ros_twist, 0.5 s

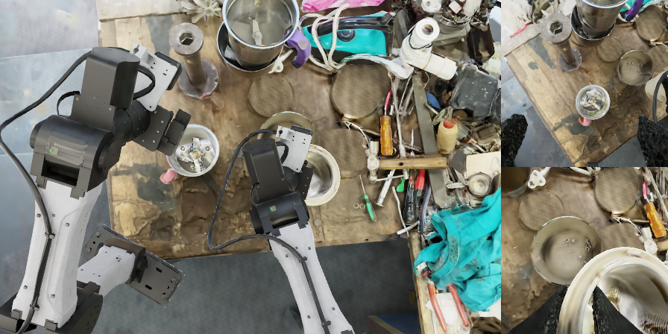R 344 53 190, 56 4 -83, 22 -97 10, 23. L 277 278 405, 48 0 -88, 2 -100 1, 94. Camera 175 55 1188, 12 6 -99, 50 -86 1

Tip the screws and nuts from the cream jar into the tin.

right_twist: {linear: {x: -0.042, y: -0.077, z: -0.071}, angular: {x: -0.34, y: -0.37, z: 0.03}}
right_gripper: {position: 0.000}
left_twist: {linear: {x: 0.000, y: 0.000, z: 0.000}, angular: {x: 0.00, y: 0.00, z: 0.00}}
left_gripper: {position: 0.094}
